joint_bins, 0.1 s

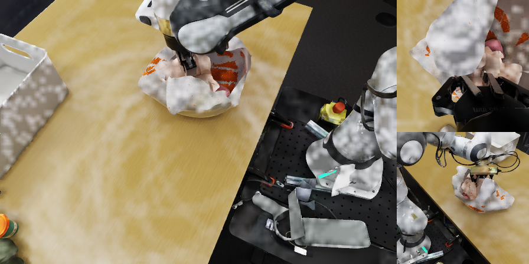R joints 11 -3 -6 -134 -9 129 -37, 487 19 98, -3 -12 -99, -73 68 -6, 51. Camera 240 437 658, 20 -40 -89, -89 -46 1

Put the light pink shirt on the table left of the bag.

128 126 128 130 128 123 126 33
